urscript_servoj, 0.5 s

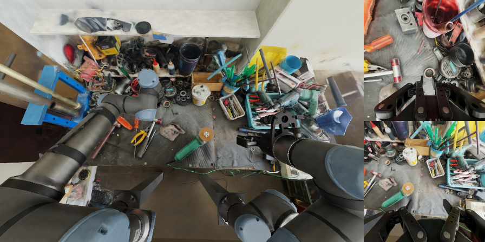R joints -60 -55 -122 -74 82 23, 371 -288 306, 34 3 -94, 10 -99 1, 87. L joints -95 -112 -100 -49 91 -71, 619 121 105, 17 0 -98, 90 -41 16, 28. Camera 290 -16 786, 28 1 -96, 2 -100 0
servoj([-1.0392, -0.9657, -2.1366, -1.2915, 1.4278, 0.3933]) # right
rq_move(3) # right
servoj([-1.6624, -1.9473, -1.7491, -0.8473, 1.5915, -1.2475]) # left
rq_move(174) # left

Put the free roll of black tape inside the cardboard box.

rq_move(2) # right
servoj([-1.6791, -2.0566, -1.6076, -1.0510, 1.5705, -1.6154]) # left
